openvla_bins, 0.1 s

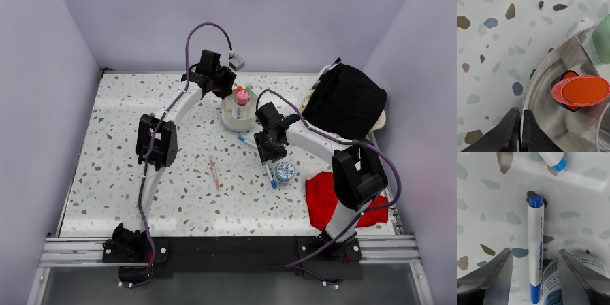R 139 25 1008, -12 25 96, 96 -23 18, 35. L 4 -237 1090, 58 -16 80, 65 68 -34, 3. Camera 945, 3 -47 -88

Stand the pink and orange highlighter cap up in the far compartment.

127 130 133 125 129 127 105 128 128 128 128 128 128 0
